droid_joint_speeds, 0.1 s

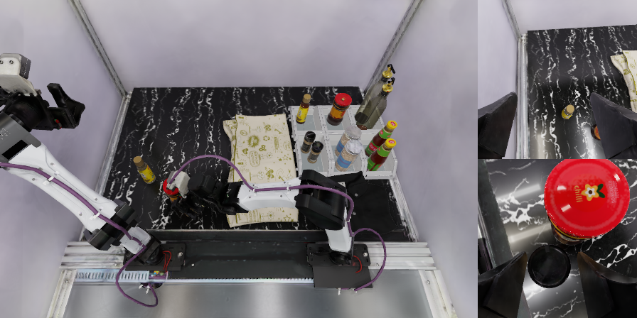R joints 73 113 74 4 0 0, 155 204 92, 24 79 -57, 95 -30 0, 61. L joints 55 82 127 -78 57 28, 249 439 475, 95 -9 -30, -9 -100 1, 86. Camera -189 13 951, 51 1 -86, 0 -100 -1

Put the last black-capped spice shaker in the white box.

[0.01, 0.01, 0.01, 0.00, 0.01, 0.00, 0.29, 0.00, 0.00, 0.00, 0.00, 0.00, 0.00, 0.00]
